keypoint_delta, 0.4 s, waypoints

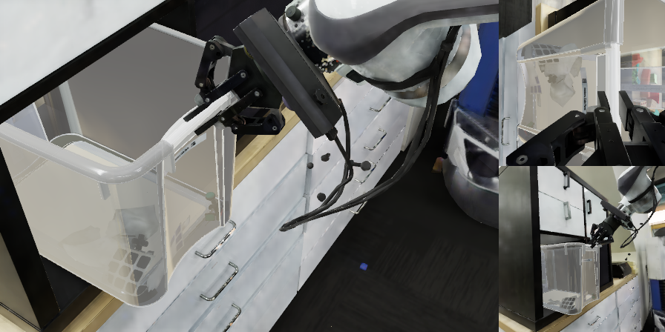R -60 454 575, -73 68 5, -61 -69 40, 16. Camera 784, 0 68 73, 100 0 0

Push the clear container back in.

R426506555489487504508508490
